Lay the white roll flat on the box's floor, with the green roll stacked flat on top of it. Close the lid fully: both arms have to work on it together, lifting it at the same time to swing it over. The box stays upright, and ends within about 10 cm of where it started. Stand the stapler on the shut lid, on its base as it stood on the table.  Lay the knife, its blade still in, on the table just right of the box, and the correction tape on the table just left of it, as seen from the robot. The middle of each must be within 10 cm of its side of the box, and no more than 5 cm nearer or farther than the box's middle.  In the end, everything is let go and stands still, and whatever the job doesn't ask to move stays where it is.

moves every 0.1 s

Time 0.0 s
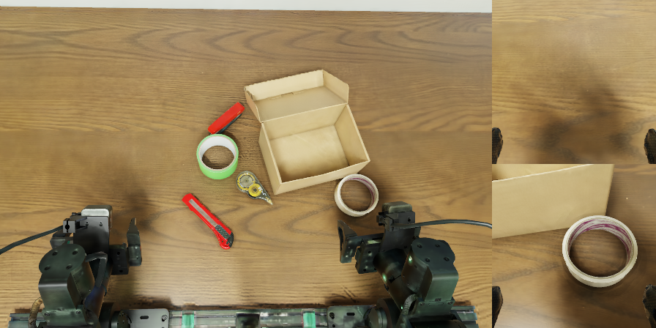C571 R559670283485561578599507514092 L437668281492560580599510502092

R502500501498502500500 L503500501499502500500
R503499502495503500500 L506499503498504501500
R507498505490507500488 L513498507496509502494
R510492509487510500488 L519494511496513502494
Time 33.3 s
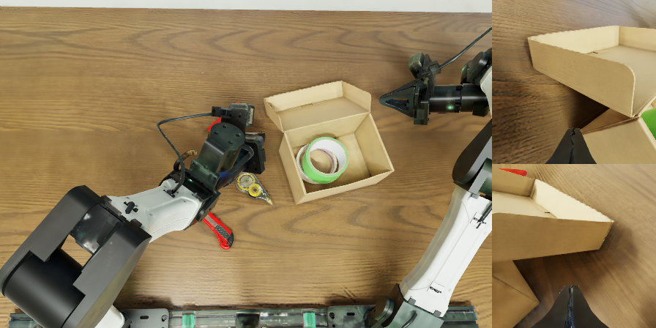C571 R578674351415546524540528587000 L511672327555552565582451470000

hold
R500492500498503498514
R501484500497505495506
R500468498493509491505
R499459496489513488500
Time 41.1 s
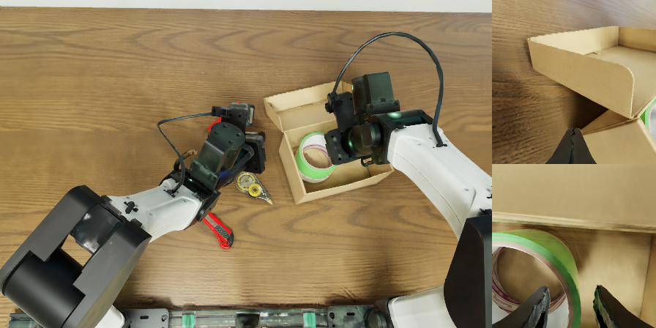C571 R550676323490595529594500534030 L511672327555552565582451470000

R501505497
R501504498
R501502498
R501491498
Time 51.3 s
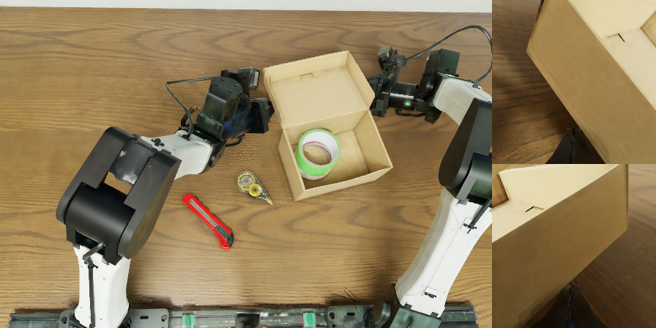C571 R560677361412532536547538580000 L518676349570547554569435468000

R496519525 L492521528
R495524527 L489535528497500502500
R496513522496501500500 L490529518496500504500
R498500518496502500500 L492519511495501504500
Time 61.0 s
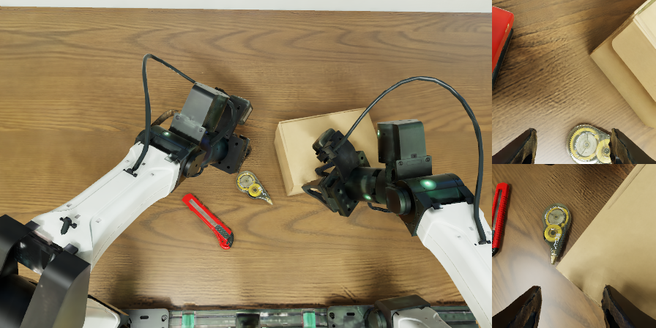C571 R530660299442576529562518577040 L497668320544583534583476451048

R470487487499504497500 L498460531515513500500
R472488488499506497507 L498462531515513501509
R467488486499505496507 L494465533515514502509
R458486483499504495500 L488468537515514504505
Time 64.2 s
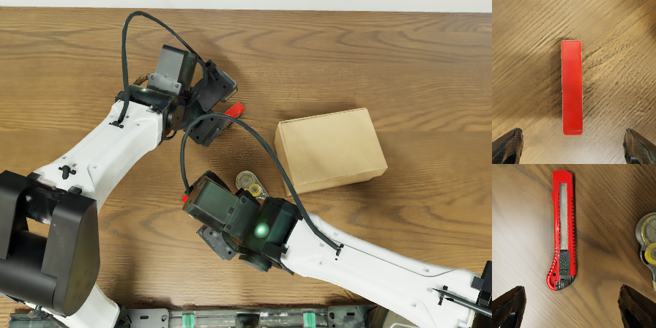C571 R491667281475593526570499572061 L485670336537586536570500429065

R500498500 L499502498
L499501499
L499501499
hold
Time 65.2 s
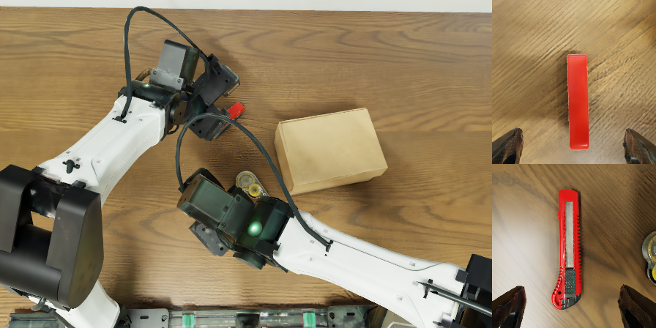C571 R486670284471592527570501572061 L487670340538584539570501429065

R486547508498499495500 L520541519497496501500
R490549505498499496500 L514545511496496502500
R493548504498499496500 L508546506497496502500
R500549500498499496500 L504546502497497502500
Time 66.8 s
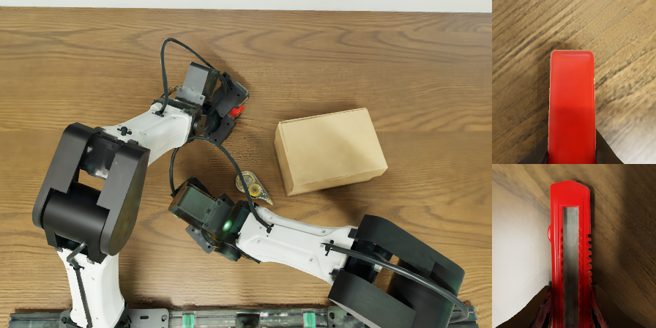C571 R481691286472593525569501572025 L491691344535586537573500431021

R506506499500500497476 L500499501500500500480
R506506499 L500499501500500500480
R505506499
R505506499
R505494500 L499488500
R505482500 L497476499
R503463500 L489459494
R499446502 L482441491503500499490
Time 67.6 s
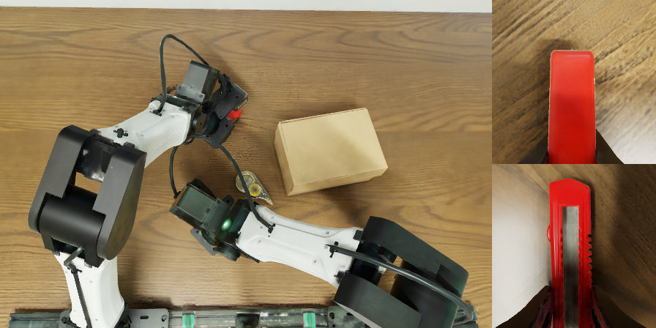C571 R486690284482596522569496572025 L489689340533589531573497432021

R488448506502500507490 L481432494507501498490
R478454511505500512490 L478432496509501497490
R477461511505500512490 L480444493507502497490
R480465509504500511490 L483455491505503497490
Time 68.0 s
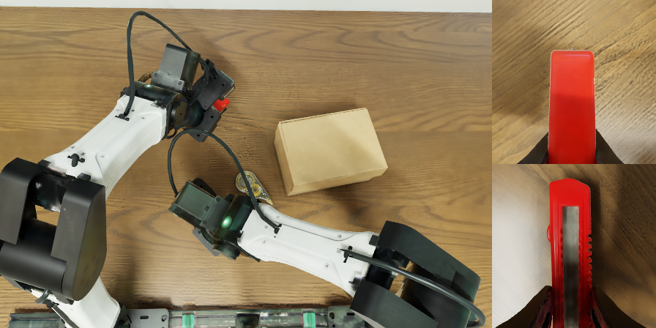C571 R487686284483596521569496572025 L482672337532588535575499433021

R480466509504500511490 L486461490504504497490
R480466509504500511490 L489463492505504497490
R483470507504500509490 L492465494506504497490
R489481504502500506490 L494467496506503497490
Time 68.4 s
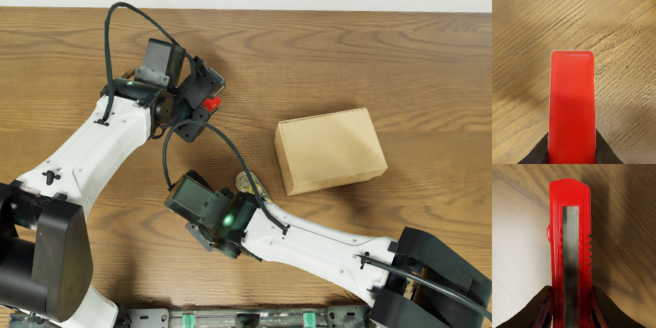C571 R483678286476594526569498572025 L478666334532588534574499433021

R496493501 L495471497505503497490
L496472498505503497490
L496471499506503497490
L497469501507503496490
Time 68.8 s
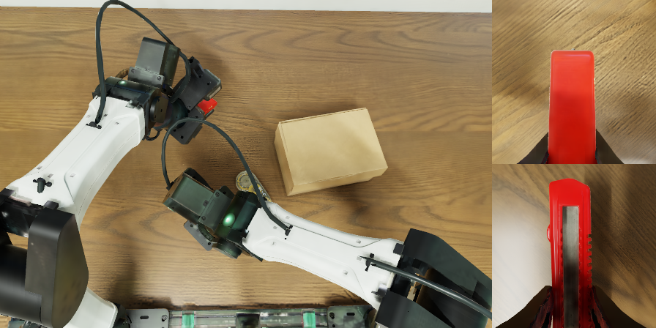C571 R482677286475593526569499572025 L477665333531589533574499433021

L497468501507503496490
L497469501506503496490
L499471502506503496490
L501471505507503496490
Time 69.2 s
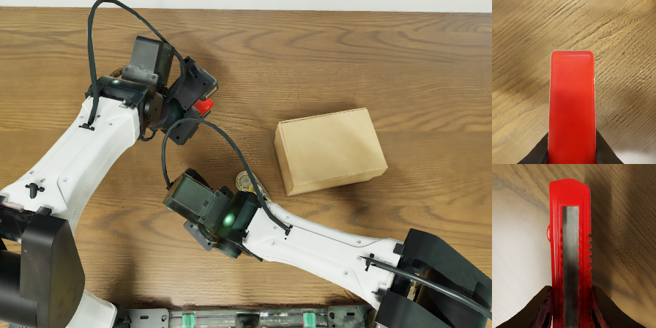C571 R482677286475593526569499573025 L475664331532589532574498433021

L502472505508503496490
L501472505508503496490
L501473505508502497490
L501474505508502497490
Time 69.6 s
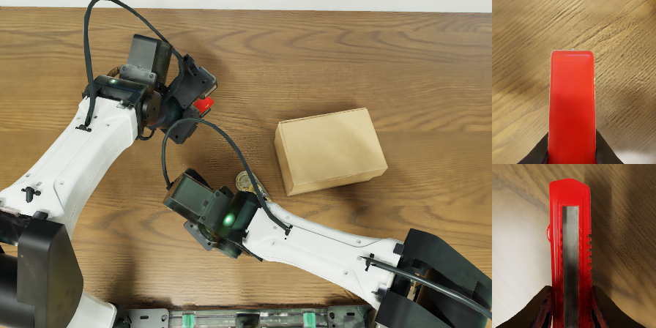C571 R482677286475593526569499573025 L475661332533588534574499432021

L501478504506502497490
L501486504504502498490
L501495502
hold
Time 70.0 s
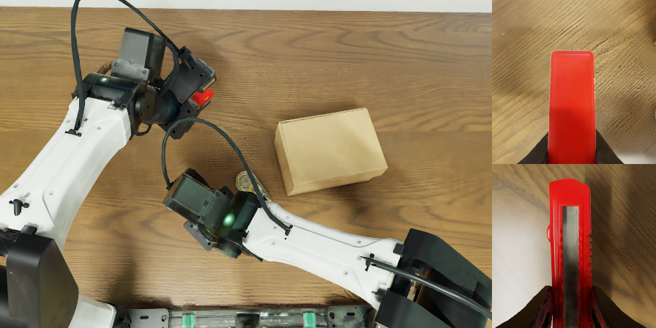C571 R482677286475593526569499573025 L476656333535586537572500431021

hold
hold
R500488500500501500490
R500476500500502500490
R500462503501503502490
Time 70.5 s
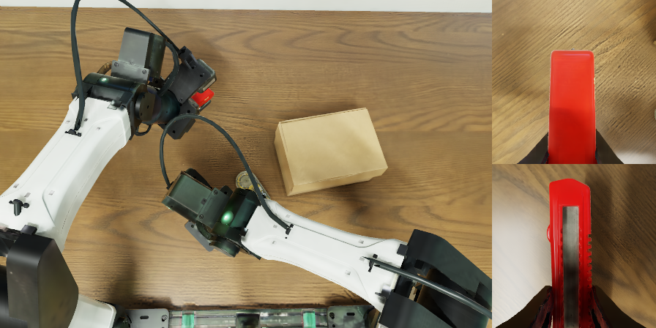C571 R484675286478595524569498572025 L476656333535586537572500431021

R501452506502505504490
R503449507502505504490
R501465506502504504490
R511472510502505504490
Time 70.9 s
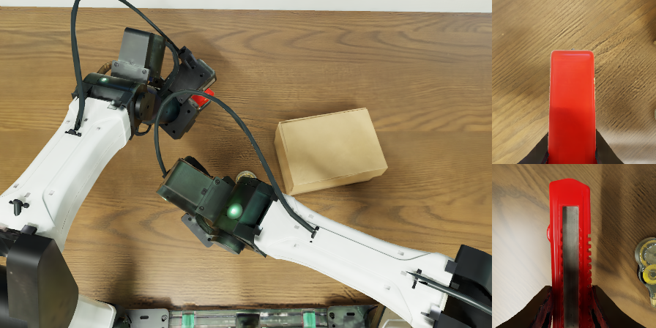C571 R484661286476594525570499571025 L476656333535586537572500431021

R524476512501506501490
R531471515501507501490
R519476512502504503490
R520481513502502503490
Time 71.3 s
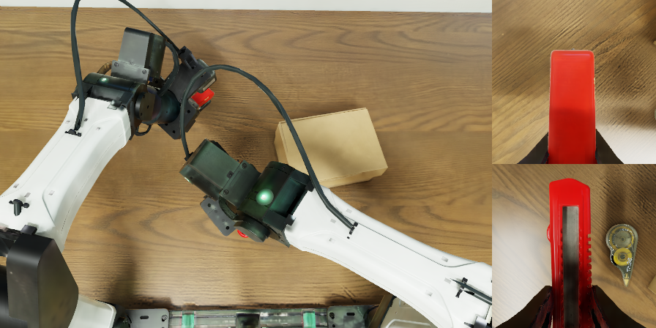C571 R493654290478594527575499566025 L476656333535586537572500431021

R529486513501502501490
R538487515
R528491509
R529497506500500499490
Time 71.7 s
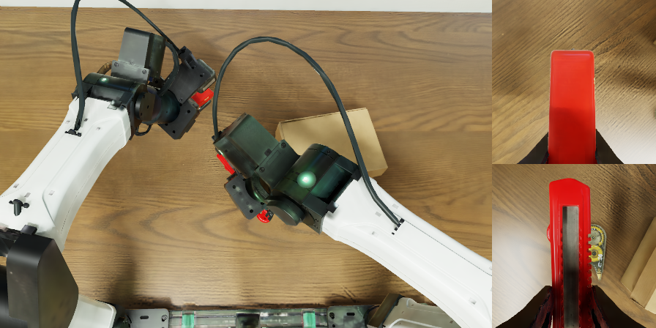C571 R502648295476592530578499563025 L476656333535586537572500431021

R535501506
R543501509498501498490
R531501505
R530501504498499499490 L505496499
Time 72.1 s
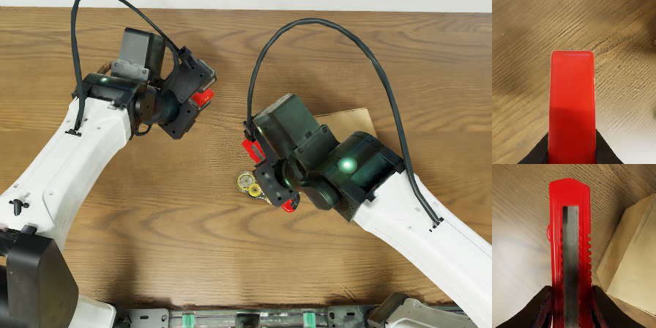C571 R512645299477592531580499560025 L476656333535586537572500431021

R534503505497499498490 L510491498
R542502508498501498490 L514486499
R529502504 L512489499
R528503503498498499490 L520492498500498501490
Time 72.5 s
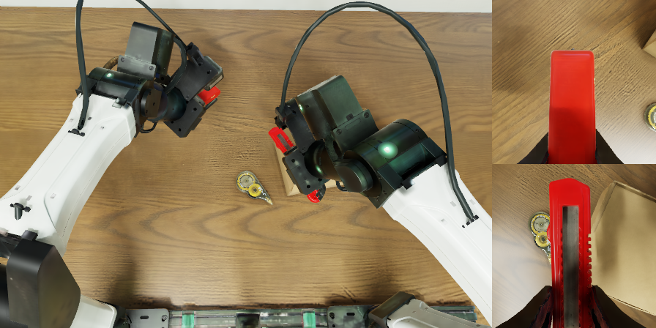C571 R524643303479592532582499557025 L479653332536586537571500430021

R532505504497499499490 L528495495
R540503509 L538495495
R527502505 L526499496499497501490
R526500505499498500490 L524503498498496501490
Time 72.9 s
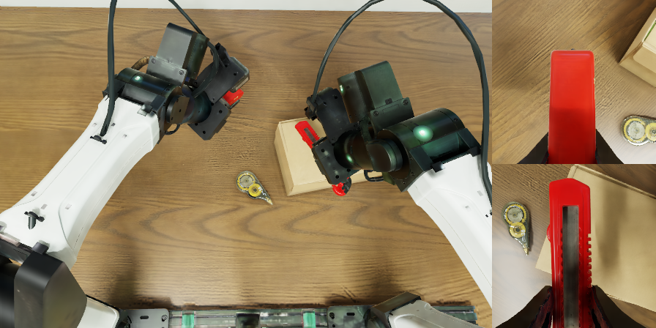C571 R535643306481593530584499554025 L490650330537585537570501429021

R529498508 L527507498497496502490
R537497512500500501490 L536508496497497502490
R524496510 L526510496497497502490
R523498510501498501490 L525509497498496502490
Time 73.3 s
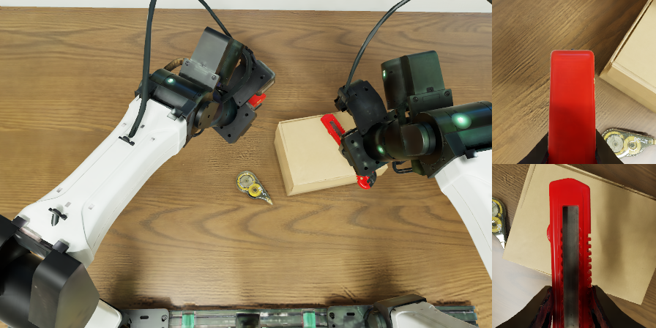C571 R546642309482593531586499552025 L500649328537586536570500429021

R528499512500498501490 L528509498498495502490
R536500516499500501490 L536509496498496503490
R524503512 L526510497498496502490
R524504511499498501490 L525510498498496502490
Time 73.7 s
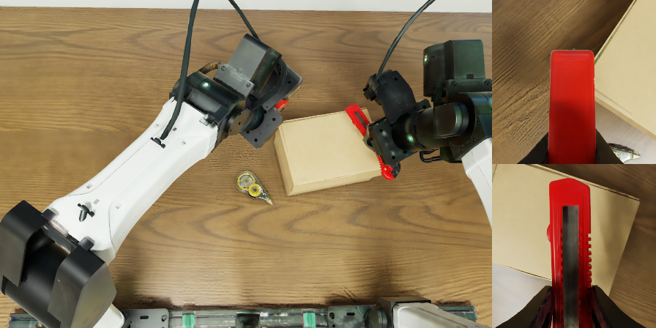C571 R557641313483593532587499549025 L511650326536586535570500429021

R528504512499498501490 L527508499499496502490
R537503516499500501490 L536508496500497502490
R525504512 L526510496499497502490
R524506512499498501490 L525510497499496502490
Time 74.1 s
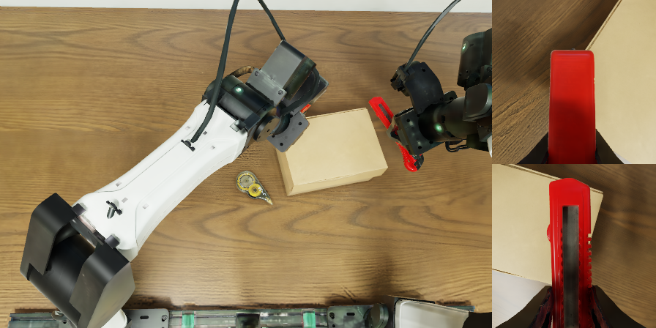C571 R568640317484593532588499547025 L521649325537586536570500428021

R528506513500499501490 L528510499499495502490
R536507516499500501490 L536510497500496502490
R525507511 L527511496500497502490
R521516511499499502490 L526512497500496502490
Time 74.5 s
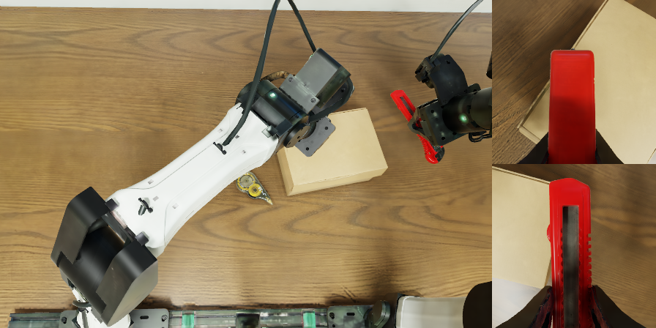C571 R578641321485594532590499544025 L532650323537586536570500429021

R521525510 L529511498500496502490
R527532513500500502490 L537512497500496502490
R519544507498499502490 L531521495499497502490
R508553500496499503490 L521529498500496502490
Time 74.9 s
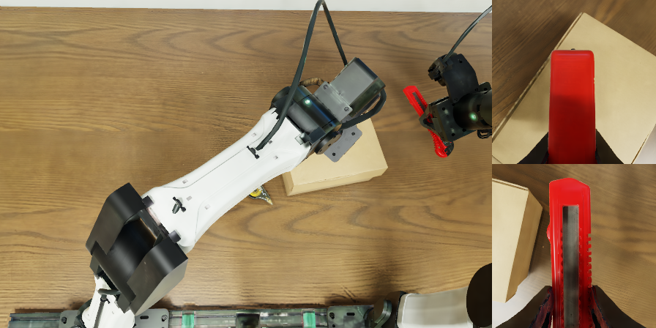C571 R586648326487592537590496543025 L543651321538585536570499429021

R501559495494498504490 L514534501500496502490
R499545493495499504490 L508529502500496503490
R498545492495499504490 L502531499499497504490
R497548493496499503490 L499532498499497504490
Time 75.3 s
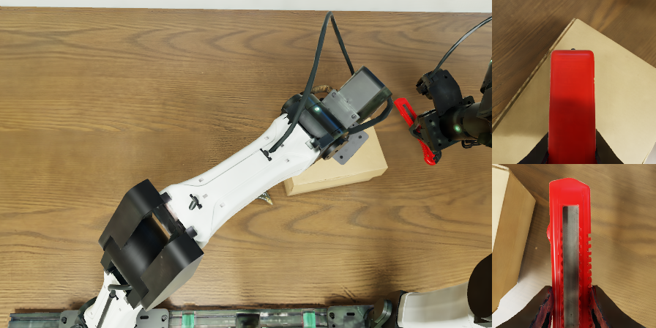C571 R587660327486592536590496544025 L546655322539584538571499430021

R497556492496499503490 L497534498499497504490
R496548490494499504490 L496532497498498505490
R495547489494499504490 L496531497498498505490
R496545492496499503490 L497530497498498504490
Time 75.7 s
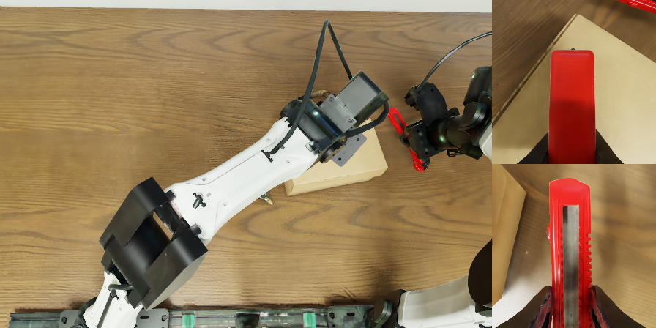C571 R587671327486592536590496544025 L546658322539584538572499430021

R496548490495500503490 L496532497498498505490
R495546487494500504490 L496532496498498505490
R495540488495500503490 L496529496498498505490
R495534489496499503490 L496526496498498505490
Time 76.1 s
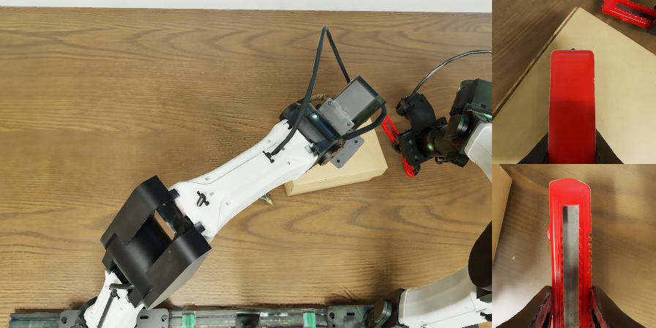C571 R587681327486592536590497544025 L546660322538584538572499430021

R495531488495499503490 L497524496498499504490
R495528488495499503490 L497523496499499504490
R495526488496500503490 L496523496498499504490
R495525489496500503490 L496522496498499505490
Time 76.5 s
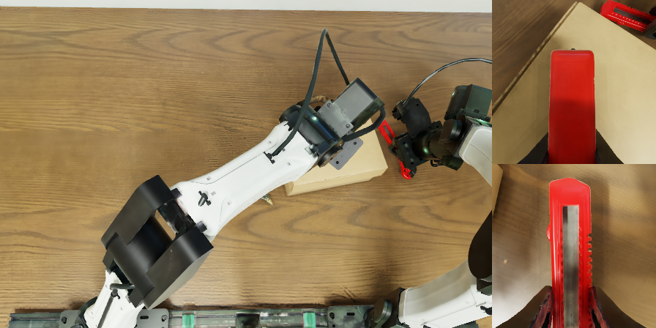C571 R587685327486592536590497544025 L546662322538585538572499430021

R495525488495500503490 L497518497499499504490
R495525488495500503490 L498512498499499503490
R495524488496499503490 L499505500
R495520488496499503490
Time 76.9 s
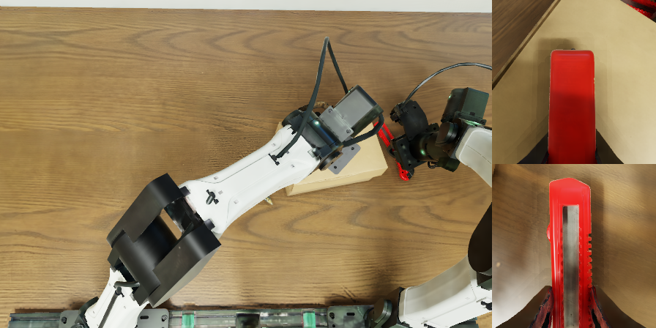C571 R588688327486592535590497544025 L545666321535586537572501431021

R495518487496500503490
R495516488496500503490 L500500501501499500525
R495516488496500503490 L500500501501499500525
R495515489496500503490 L500500501500500500520
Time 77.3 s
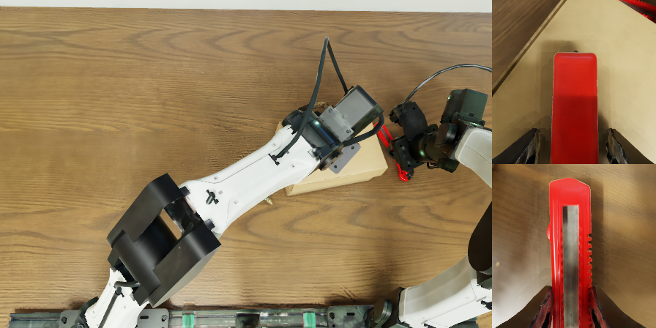C571 R587688327486593535590497544025 L545666321534586538573501432044

R495515489496500503490
R496513490496500502490
R497507494
R498506495
R498506495
R498506495
R498506495
R498506495
R498506495
R498506495
R498506495
R498506495
R498506495
R498506495
R498506495
R498506495
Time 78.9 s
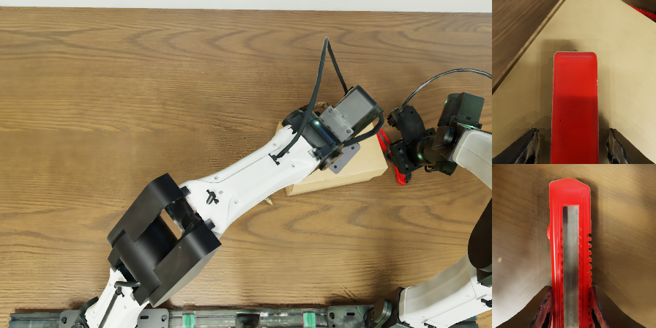C571 R587690325485593534590499544025 L545666321534586538573501431044

R498506495498500501523
R498506495498500501523
R498505496498500501518
R498505495
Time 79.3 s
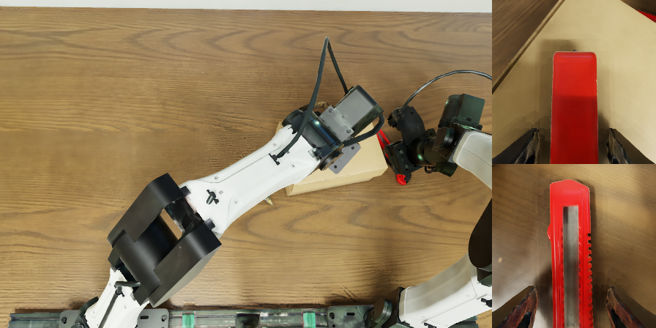C571 R587690325484593534590500544046 L545666321534586538573501431044

R498504496
R499504496
R499504496 L500488500
R500504497 L500476500
R500504497 L501462502
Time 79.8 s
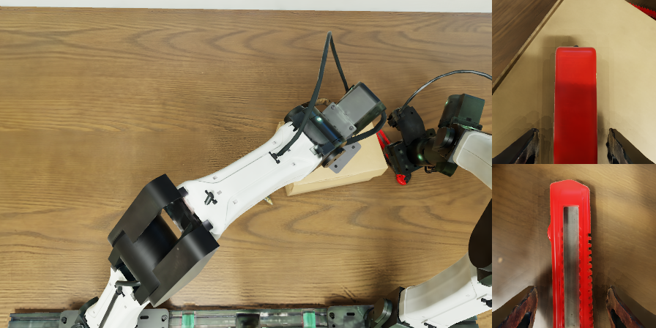C571 R587690325484593534590500544046 L545663320532588536573501431044

R500504497 L503452503503500497500
R500504496 L503462503503500497500
R500494496 L498461502501497498507
R500483496 L492458500498495499507
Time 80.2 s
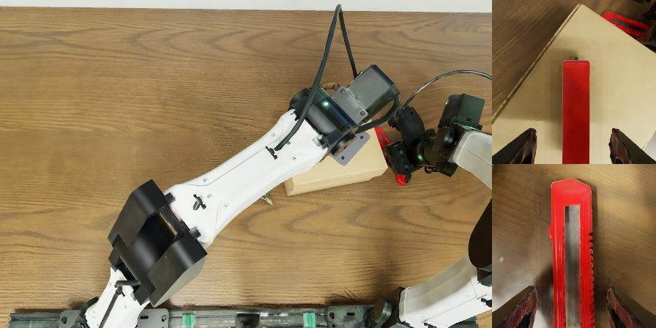C571 R586691324482593532590502544046 L544652320531588535573501431049

R500468498499500499506 L489464501496489497505
R504453506503500497506 L486479501493483497500
R508452516507500496500 L485495501492484498500
R511440526512500494509 L484499503492483497500
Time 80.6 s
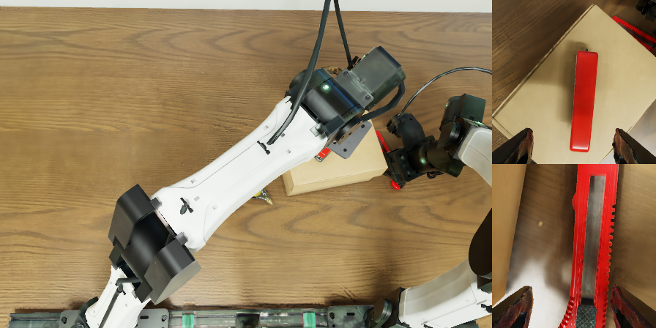C571 R584687318479595522590510543054 L540645319527591532580497440052

R511432526513500494509 L480502501491482498500
R510429525513500494500 L478502499491482499500
R510427524514500494508 L477502499491482498506
R509427522513500495508 L477502498491481498506
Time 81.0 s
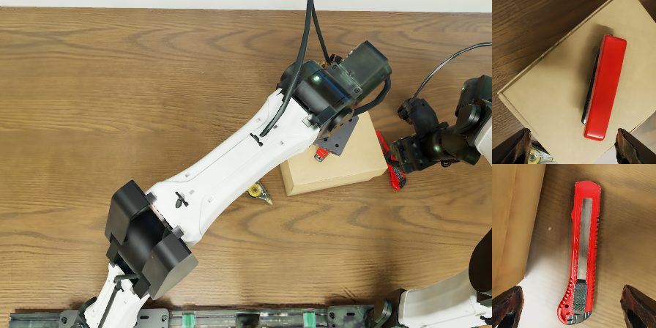C571 R584674319479595522590510543066 L534647319522594527588493453056

R508429519512500495500 L476502496491482499500
R510431511513500494514 L474501494490481499500
R512432501513500494513 L472500494489480499500
R512440498513500495506 L476498495491482498500
